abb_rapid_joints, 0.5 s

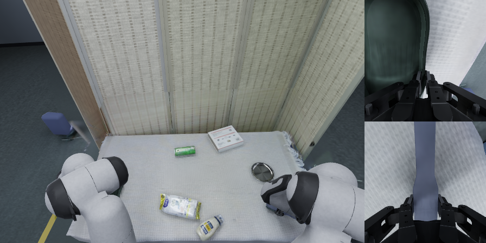R joints -18 5 -11 -161 3 165 45, 315 -429 41, -2 0 -100, -85 53 2, 35. L joints 11 27 35 -138 69 197 94, 445 548 56, 35 25 -91, -17 97 20, 7. Camera -69 48 1106, 70 3 -71, 1 -100 -3
T_ROB_R: MoveAbsJ [-17.8,5.2,-10.5,-161.5,3.3,165.4,45.3], vmax, fine, tool0;
T_ROB_R: g_MoveTo 35.0;
T_ROB_L: MoveAbsJ [10.7,26.7,34.8,-137.8,69.3,197.4,94.2], vmax, fine, tool0;
T_ROB_L: g_MoveTo 7.0;

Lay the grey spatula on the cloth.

T_ROB_R: MoveAbsJ [-19.2,8.0,-9.0,-160.5,6.8,168.2,41.6], vmax, fine, tool0;
T_ROB_R: g_MoveTo 0.0;
T_ROB_L: MoveAbsJ [8.1,31.0,37.5,-136.6,65.1,201.1,97.9], vmax, fine, tool0;
T_ROB_L: g_MoveTo 0.0;
